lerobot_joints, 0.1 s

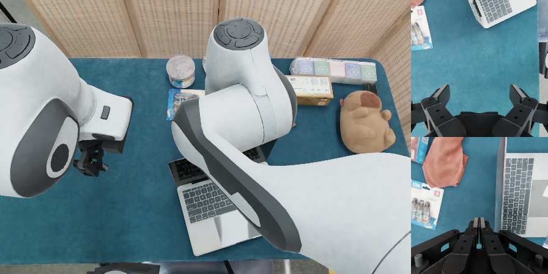R joints 12 -5 17 -131 2 127 51, 436 3 244, 0 0 -100, -93 -38 0, 1. L joints -1 -42 -1 -153 0 113 45, 337 240 318, 4 0 -100, -100 3 -4, 85. Camera 166 21 859, 37 3 -93, 11 -99 1
{"right_j1.pos": 12.5, "right_j2.pos": -4.6, "right_j3.pos": 17.2, "right_j4.pos": -131.2, "right_j5.pos": 2.0, "right_j6.pos": 127.0, "right_j7.pos": 51.2, "right_grip.pos": 2, "left_j1.pos": -0.7, "left_j2.pos": -41.6, "left_j3.pos": -0.9, "left_j4.pos": -152.9, "left_j5.pos": -0.3, "left_j6.pos": 113.4, "left_j7.pos": 45.2, "left_grip.pos": 100}

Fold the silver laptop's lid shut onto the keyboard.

{"right_j1.pos": 12.5, "right_j2.pos": -4.2, "right_j3.pos": 17.3, "right_j4.pos": -132.2, "right_j5.pos": 1.8, "right_j6.pos": 128.4, "right_j7.pos": 51.3, "right_grip.pos": 0, "left_j1.pos": -0.7, "left_j2.pos": -41.6, "left_j3.pos": -0.9, "left_j4.pos": -152.9, "left_j5.pos": -0.3, "left_j6.pos": 113.4, "left_j7.pos": 45.2, "left_grip.pos": 100}
